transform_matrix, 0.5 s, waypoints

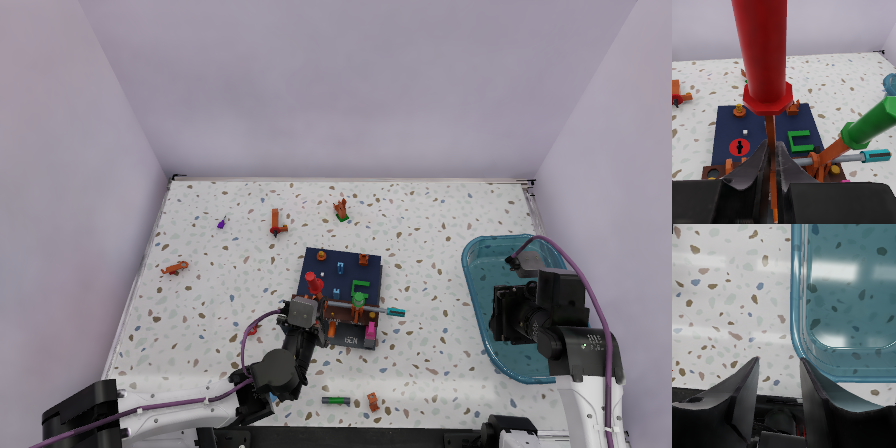R 203 -300 228, 60 7 -79, 9 -100 -2, 33. L 247 58 222, 96 -26 1, -26 -96 11, 5. Camera -94 14 996, 56 1 -83, 1 -100 -1
right matrix: 0.792 0.087 0.605 0.203 0.056 -0.996 0.070 -0.300 0.608 -0.022 -0.793 0.228; gripper: 0.033
left matrix: 0.020 -0.263 0.965 0.247 0.110 -0.958 -0.264 0.058 0.994 0.111 0.010 0.222; gripper: 0.005

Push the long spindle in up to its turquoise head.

right matrix: 0.682 0.441 0.584 0.228 0.341 -0.898 0.280 -0.265 0.647 0.008 -0.762 0.223; gripper: 0.034
left matrix: -0.020 -0.134 0.991 0.281 0.029 -0.991 -0.133 0.085 0.999 0.027 0.024 0.210; gripper: 0.000
